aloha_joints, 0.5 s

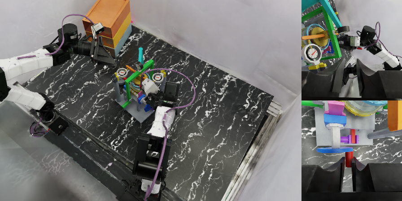R joints 24 88 58 -22 -31 -54, 323 -97 123, 28 67 -69, 96 -13 26, 15. L joints -8 65 46 10 48 -61, 294 111 298, 54 -84 -11, -27 -29 92, 26. Camera -167 -423 1105, 42 31 -85, 60 -80 1
[-0.144, 1.141, 0.806, 0.167, 0.839, -1.061, 0.29, 0.422, 1.532, 1.005, -0.387, -0.533, -0.937, 0.17]

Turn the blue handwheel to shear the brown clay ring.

[-0.144, 1.141, 0.806, 0.167, 0.839, -1.061, 0.29, 0.438, 1.547, 0.894, -0.241, -0.522, -0.903, 0.09]
